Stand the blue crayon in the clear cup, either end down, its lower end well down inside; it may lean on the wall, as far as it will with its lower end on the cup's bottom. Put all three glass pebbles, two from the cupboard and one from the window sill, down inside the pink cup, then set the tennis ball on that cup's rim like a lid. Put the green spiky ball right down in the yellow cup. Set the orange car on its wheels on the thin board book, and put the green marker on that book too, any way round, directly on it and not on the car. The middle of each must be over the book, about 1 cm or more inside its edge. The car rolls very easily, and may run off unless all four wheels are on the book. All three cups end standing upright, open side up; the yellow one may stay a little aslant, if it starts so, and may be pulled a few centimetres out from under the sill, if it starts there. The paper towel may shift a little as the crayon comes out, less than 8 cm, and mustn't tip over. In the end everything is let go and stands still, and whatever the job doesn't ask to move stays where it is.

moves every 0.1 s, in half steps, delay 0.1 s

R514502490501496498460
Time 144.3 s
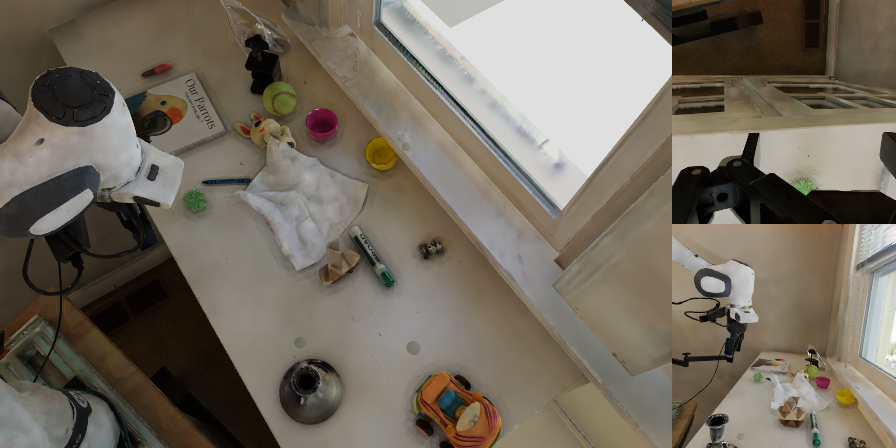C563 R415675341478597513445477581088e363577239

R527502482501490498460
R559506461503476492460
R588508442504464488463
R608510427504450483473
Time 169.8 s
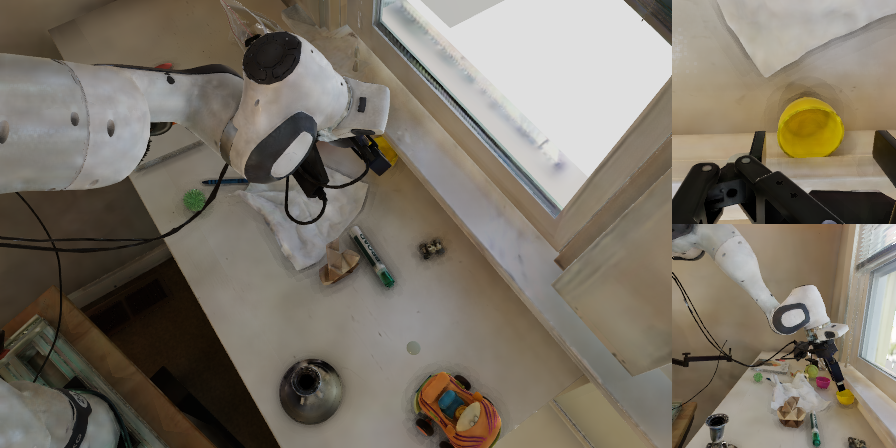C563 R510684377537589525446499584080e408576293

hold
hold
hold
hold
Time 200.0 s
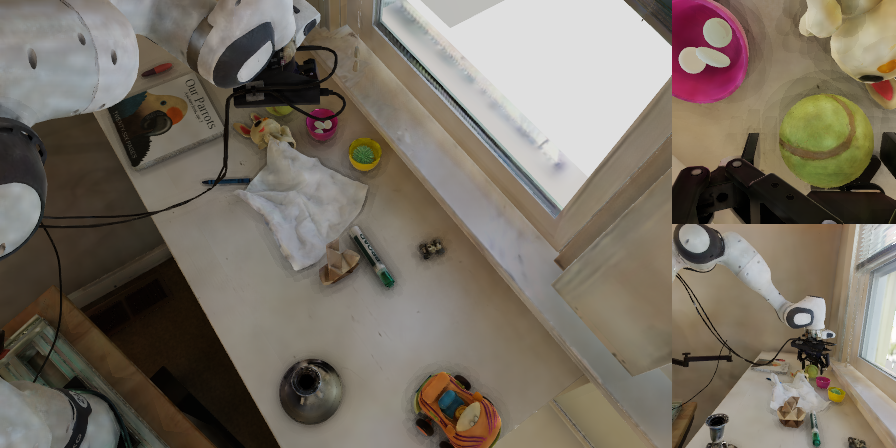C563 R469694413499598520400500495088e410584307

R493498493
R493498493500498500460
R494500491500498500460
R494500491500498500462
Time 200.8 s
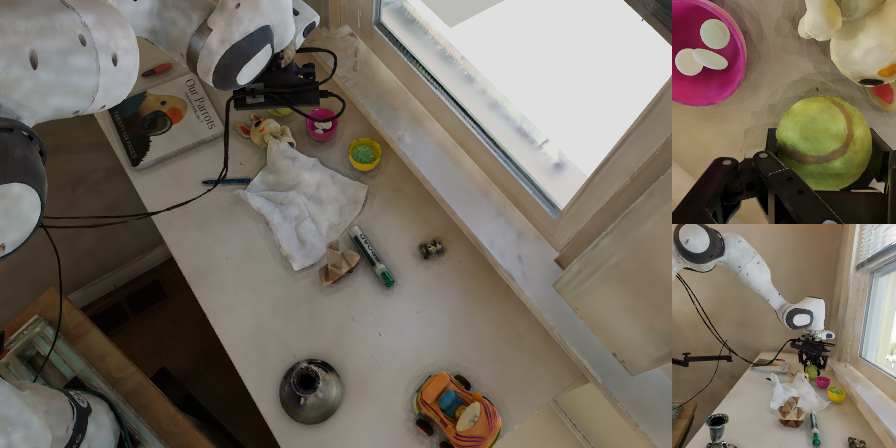C563 R469694413499598521400500494063e410584307

R500462497500500500485
R511426491496506502490
R521398481493514503490
R543392467484534506490
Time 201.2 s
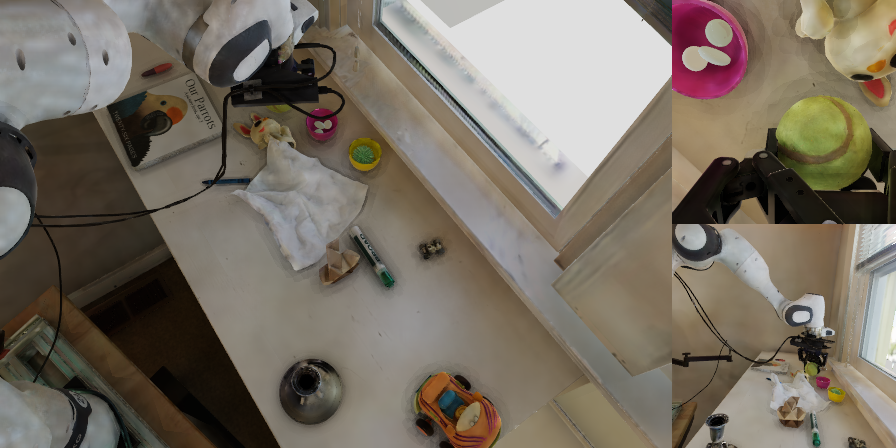C563 R469689412499598521400500494063e409582305

R563398456475554507490
R581422447468568507490
R594446444465576504490
R596492448467566501490
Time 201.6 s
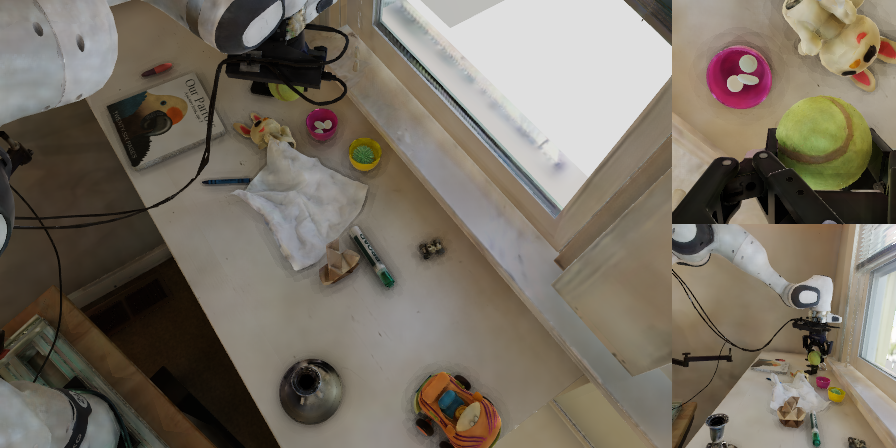C563 R475674404498599513402495518063e408580302

R597530454472554498490
R573558473478536497490
R550568489483522496490
R530548502488514496490
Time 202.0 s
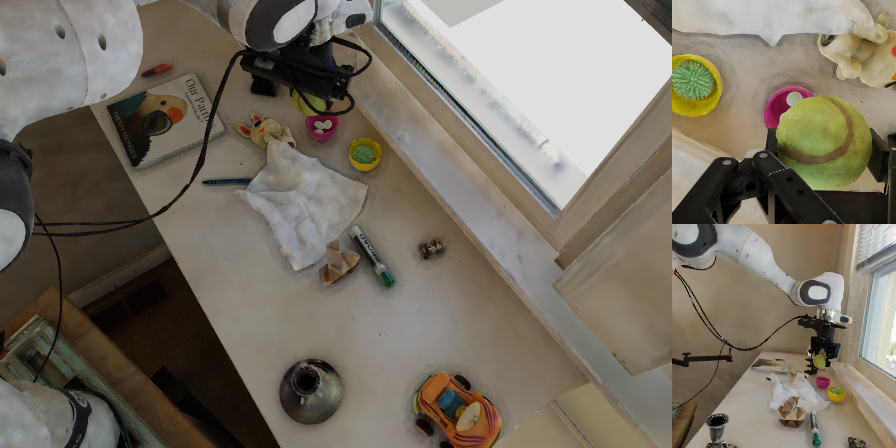C563 R485677396497600504409496540063e411582304

R525524510492510494490
R524506512493508493490
R524498512493508493490
R524498512493508493490
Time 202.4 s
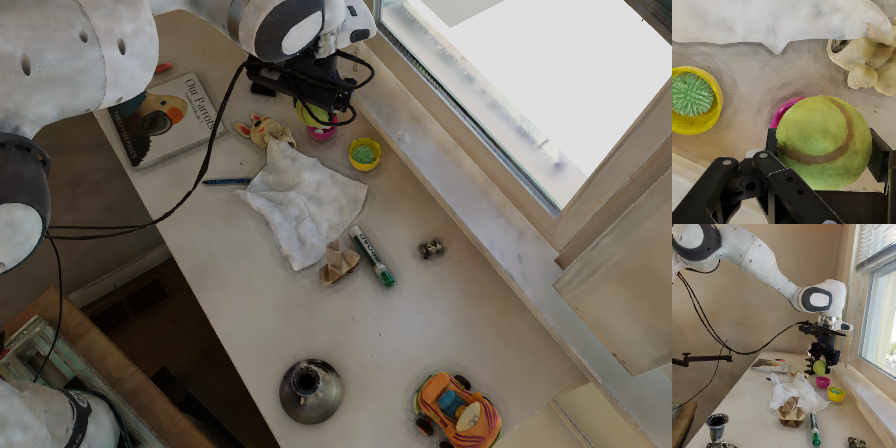C563 R486681396496600502409496542063e413584306

R522500511493506493490
R516502509495506494490
R510502507495504497490
R506502502
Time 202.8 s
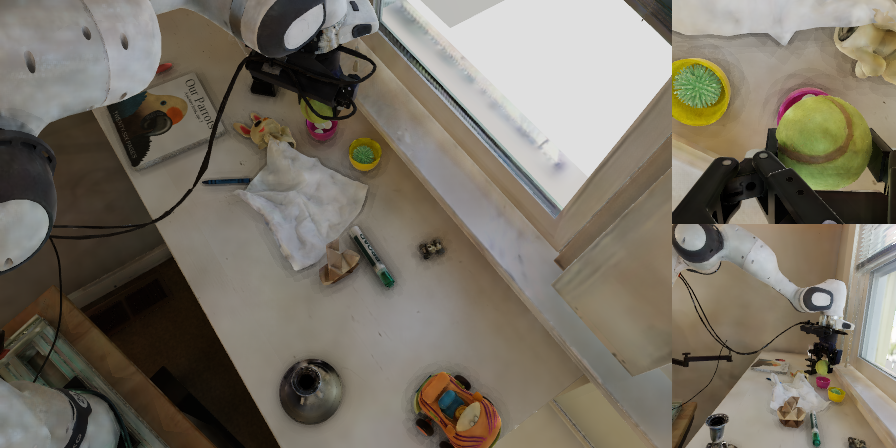C563 R488681397499600501410499544063e414585307

hold
R501498496
R499496494
R498496496
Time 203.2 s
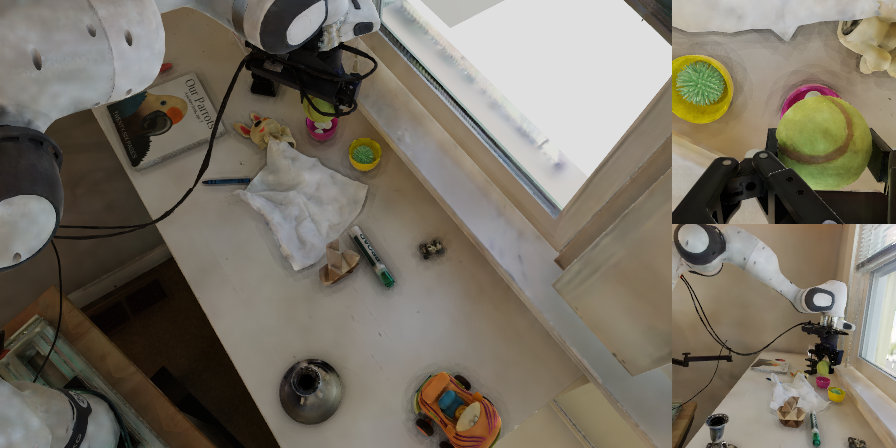C563 R489681397500600500411500545063e414586308

R497498498
R495498497
R497498498
R497498498
R497498498
R497498498
R497498498
R497498498
R497498498
R497500498
R497500498
R497500498
R497500498
R496512499
R496524502
R498534503
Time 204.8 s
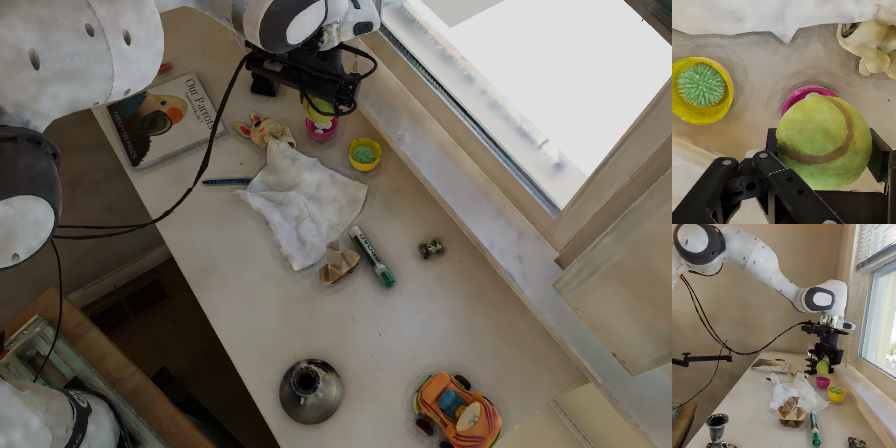C563 R489681397500600499411500545063e414586308

R501540506
R506538509
R508536513
R511528515
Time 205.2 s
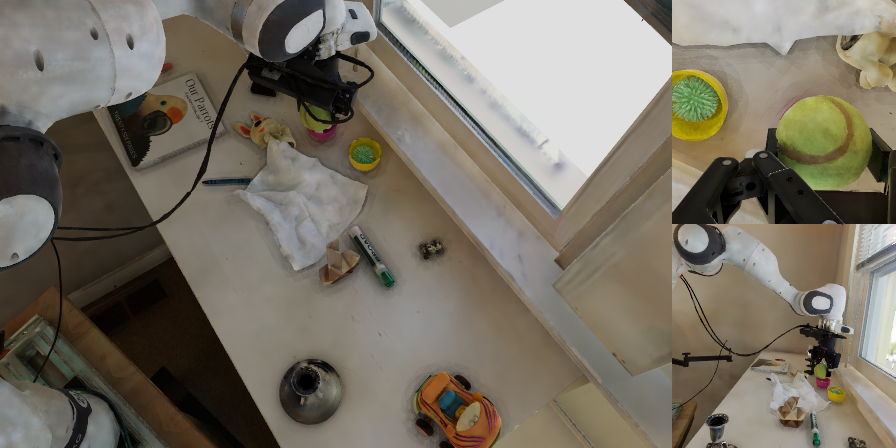C563 R487685395499600498411500545063e414586308

R510520517
R512516518513500492490
R513514519523500489490
R508512516529500486490
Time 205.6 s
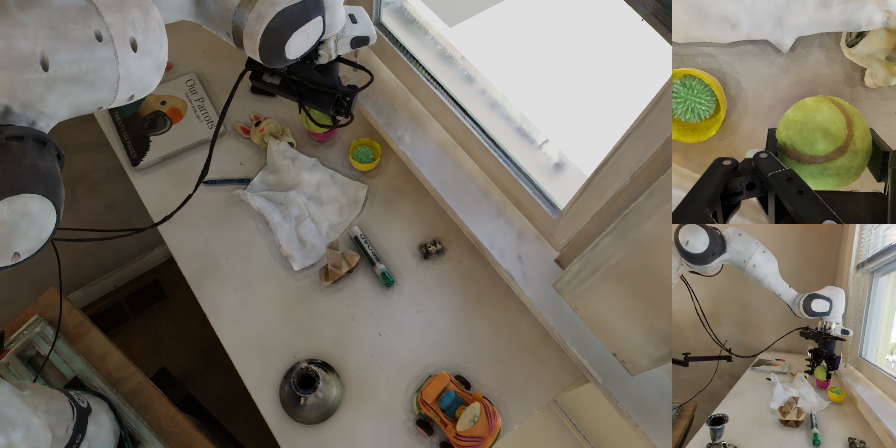C563 R488687396501600500411500545062e414586308

R501506508532498486490
R497500505534498487490
R494498501535498486490
R493498500529498491490
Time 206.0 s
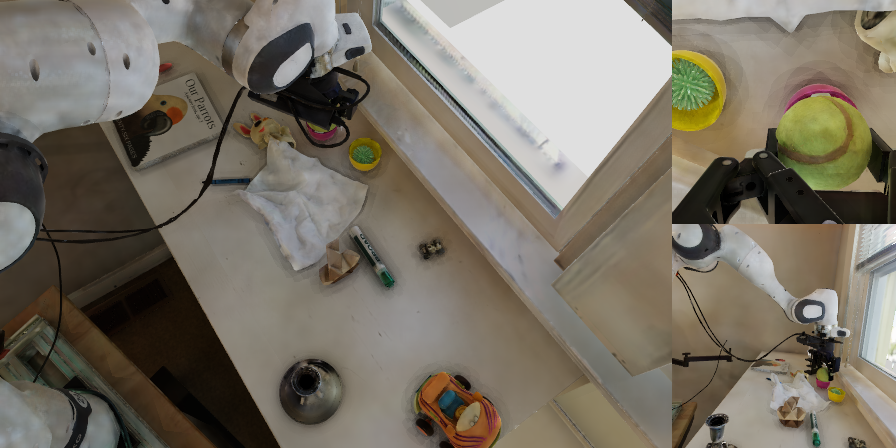C563 R490689399510598515411502545062e411583304

R494498498522498493490
R496498499514498498490
R499498502508498499490
R502500504507500500490
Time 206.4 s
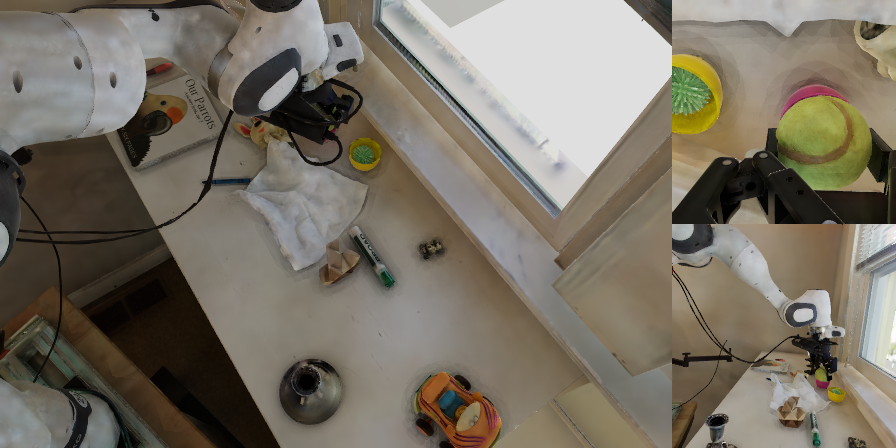C563 R489689398512597521411501545062e409580301

R503500507507500500490
R504500505
R503500502
hold
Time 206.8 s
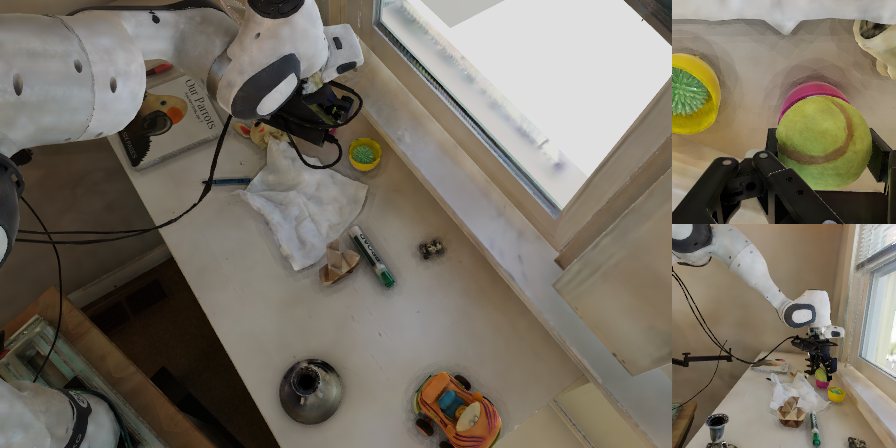C563 R489689398512596524411500545062e409580301

hold
hold
hold
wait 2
R500498500500500500518
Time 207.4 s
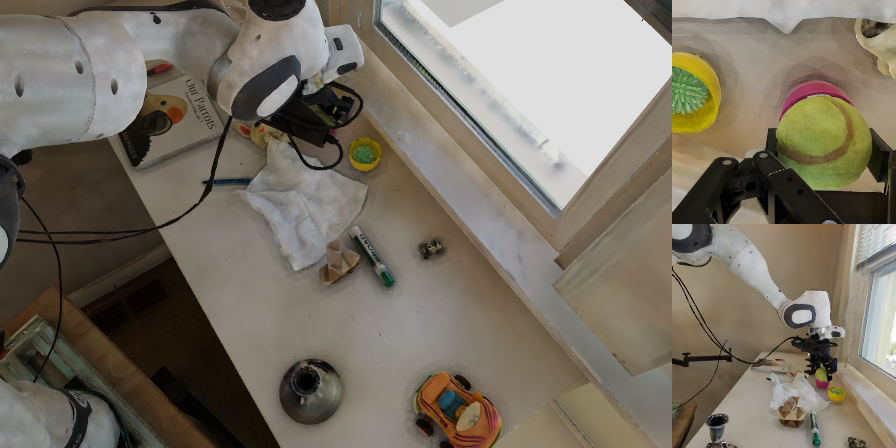C563 R489689398512596524411500545062e410580301

R500498500500500500518
R500498500500500500518
R500498500500500500509
R500482500
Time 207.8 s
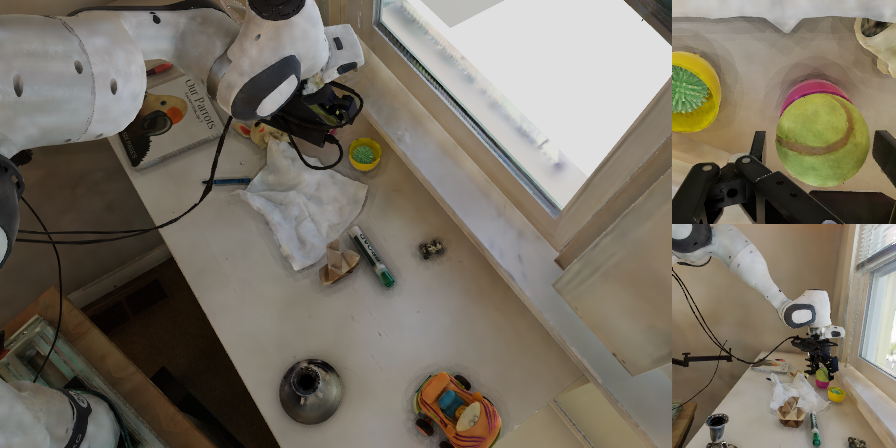C563 R489688398512596524411500545080e409580300

R500466500
R502426494
R503390485
R515382447496486502500
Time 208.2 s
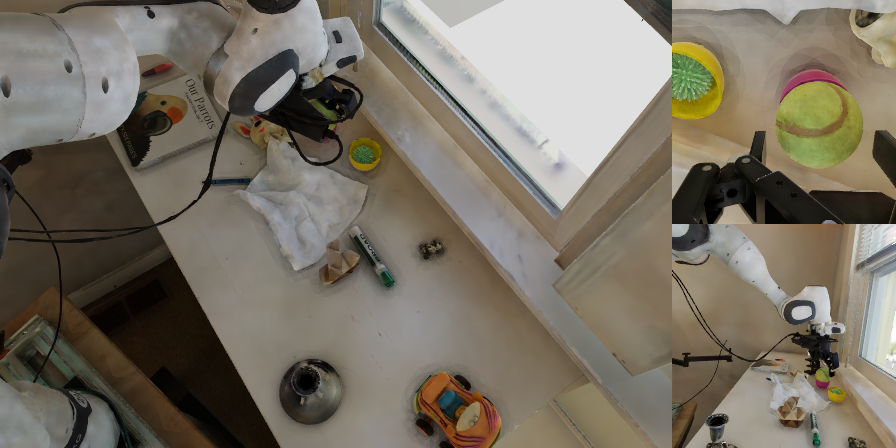C563 R489683399513596526411500545080e408578298

R529386410496474502500
R541424377496460502460
R545460360497452505460
R540492357499446504460
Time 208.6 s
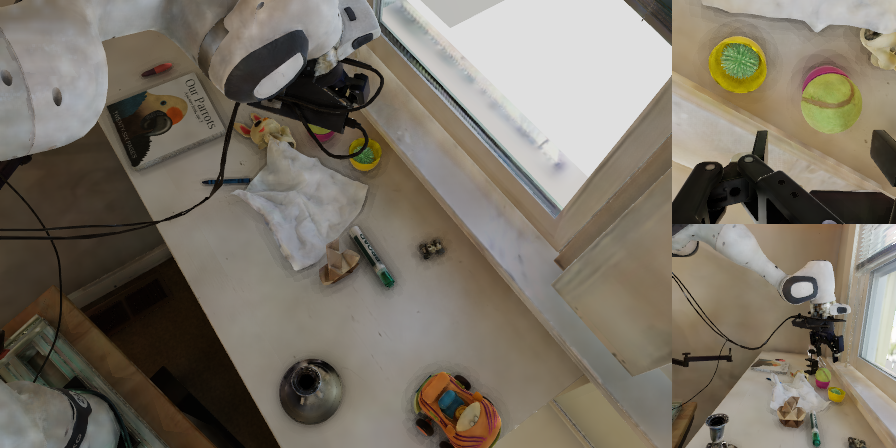C563 R495666384508596528404500529067e405574289

R535508361499442504464
R532512366502440504474
R531508367505438503484
R532504368506440502493
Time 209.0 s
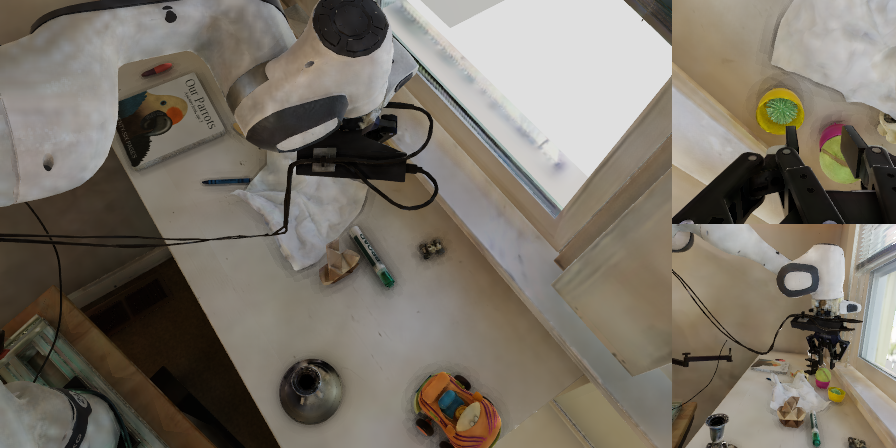C563 R502667363498595530400498499031e405573282

R532502368509440501500
R533504367509444501500
R536506363510446503500
R535528378509456501500
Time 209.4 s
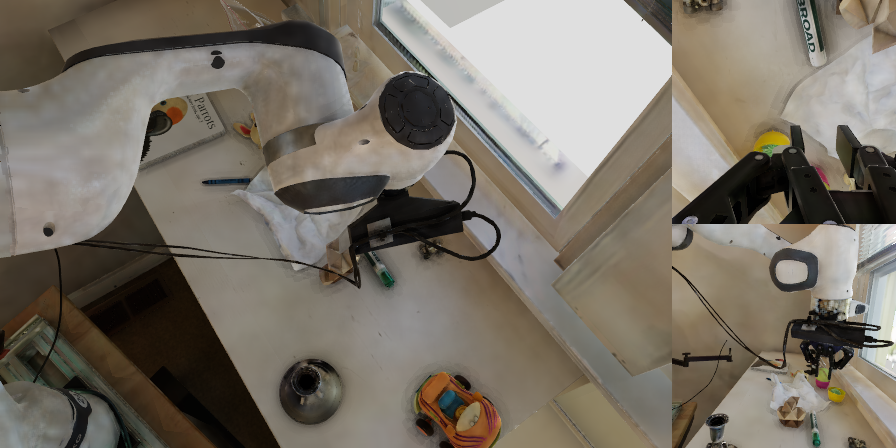C563 R506668345490594532404499473031e406572279

R538550392506466502500
R529564435503478502500
R518572471500488503500
R509554494499494504500
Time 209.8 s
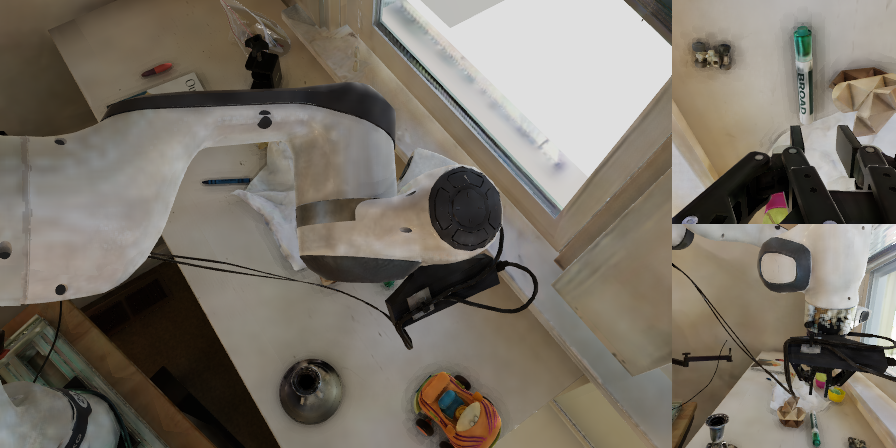C563 R510673328485593535409501458031e409573277

R509534504
R512516504
R515506503
R515504503
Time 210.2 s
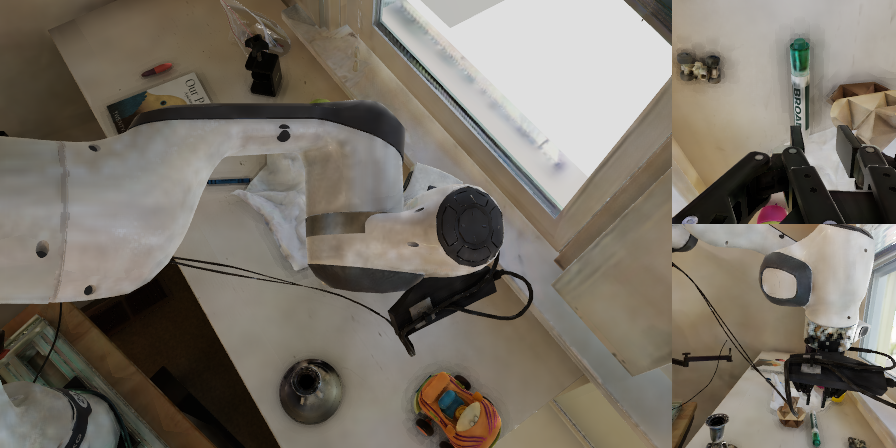C563 R510678328483592535410500456031e412574279

R515504503
R513504502
R512504501
R509504501
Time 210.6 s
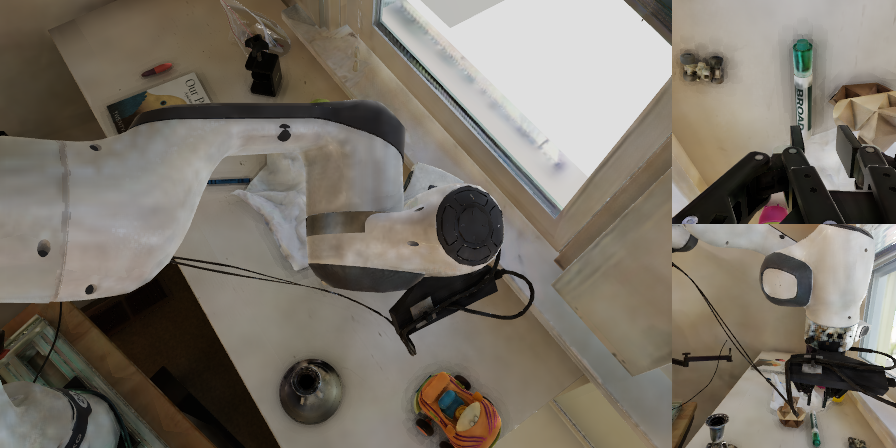C563 R510678328483592534410500456031e412574279

R507502500
R506500499
hold
hold
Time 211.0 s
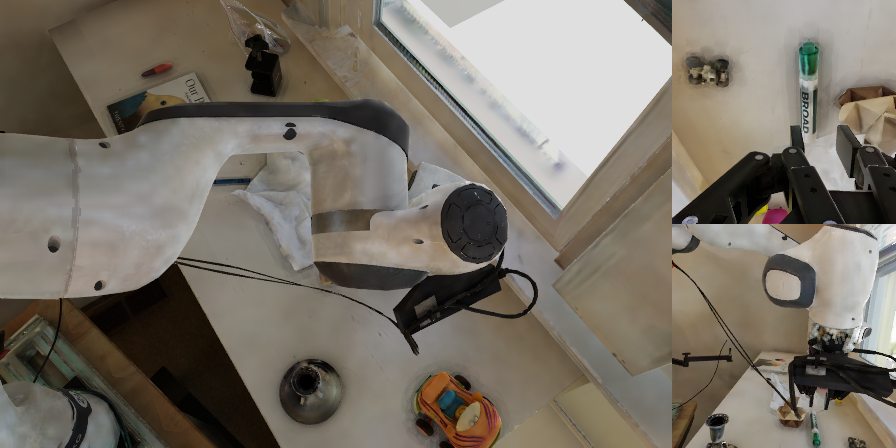C563 R512679328484593534410500456031e413575279

hold
R496498499
R494498501
R494498501
R496498499
R496498499
R496498499
R496498499
R496498499
R496498499
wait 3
R498516499500496500500
R500536497500490500500
R502570497498486499500
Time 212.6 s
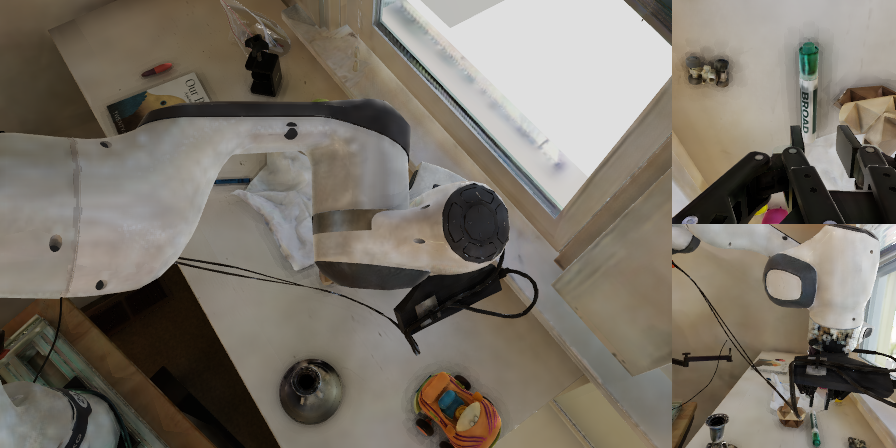C563 R512679328483593534410500456031e414575280

R503602495498482499500
R508604496500484497500
R512594496501490496500
R514562498501492496500
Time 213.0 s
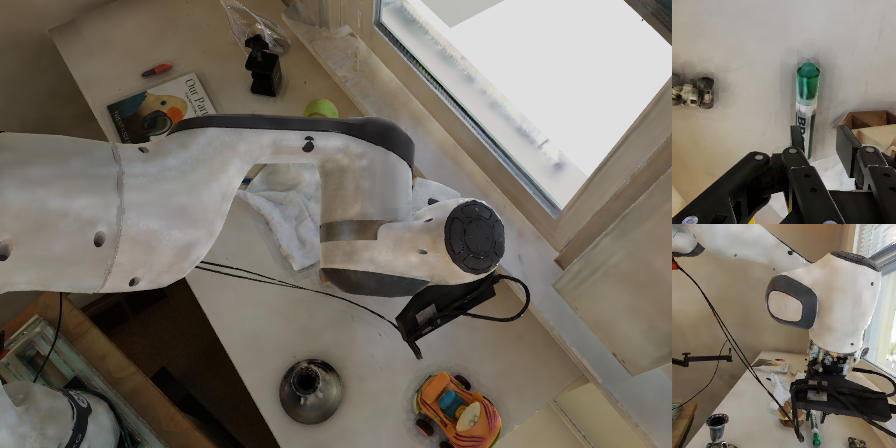C563 R511689328480592532413498451031e417577282

R513536499502494494500
R513516499502496494500
R512508501502496494500
R512508501502496494500
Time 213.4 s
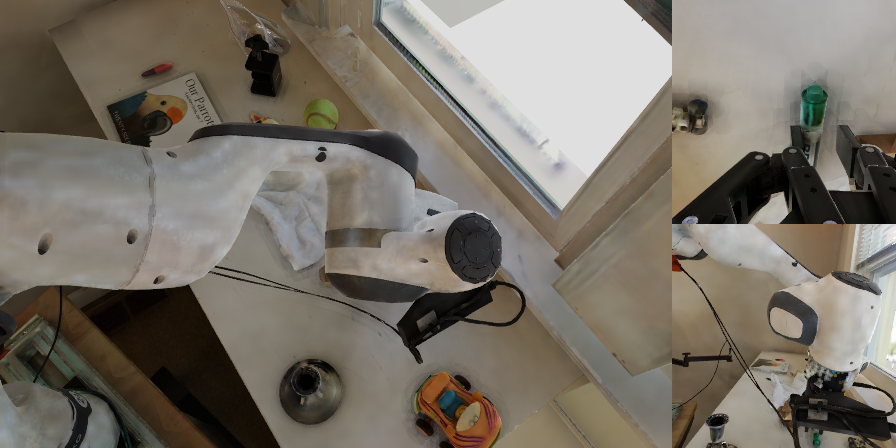C563 R511695328479592532413497450031e420579284

R512508501502496494500
R510510500502496494500
R506512499
R501512498501500498473
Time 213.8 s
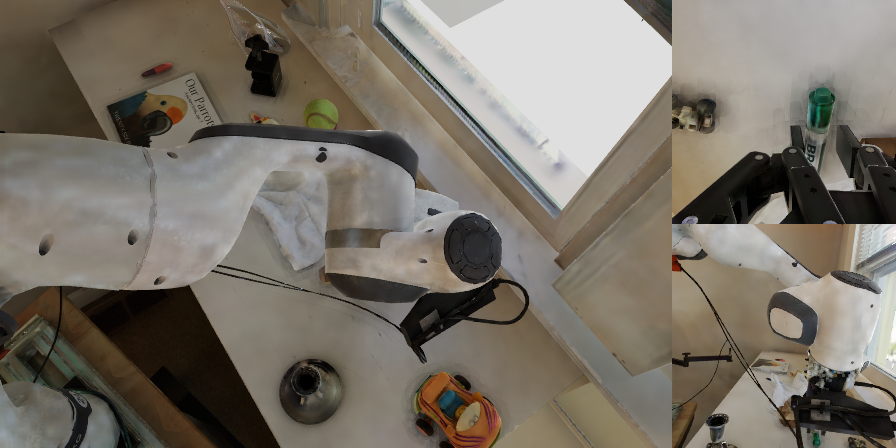C563 R512695328481593532414500449031e420579284

R498512499500500500473
R497508500500500500476
R497506500500500500486
R497506500500500500487
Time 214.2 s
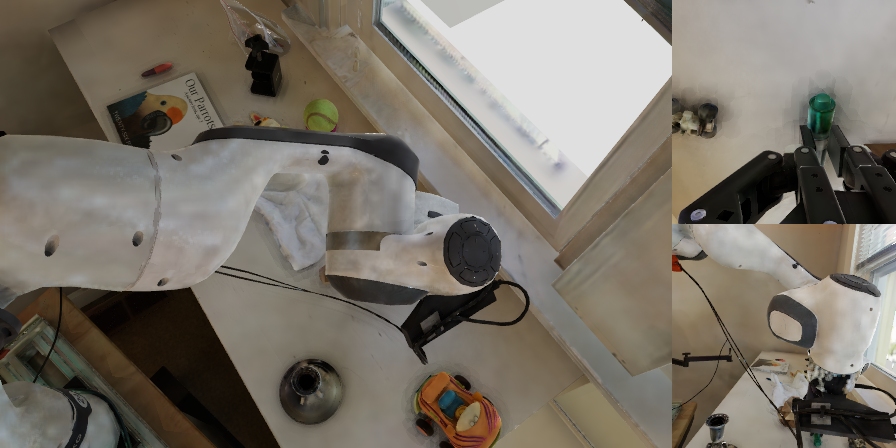C563 R513696328481593532414500449017e421579284

R497506500500500500487
R504494491499500502487
R514484480
R515436479
R516386482
R495336497496510502490
R475302504492522501490
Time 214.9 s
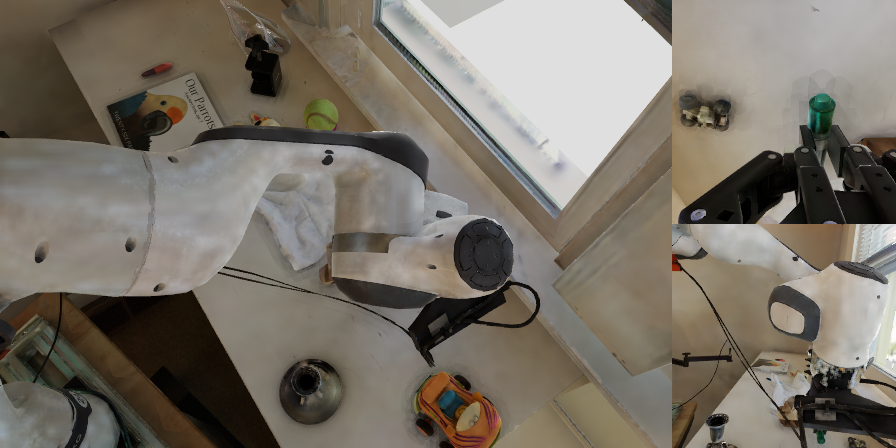C563 R515689327482592534414502449017e419578282

R422330530486538502490
R377374555483550503490
R341436576482558504490
R324484581482566502490
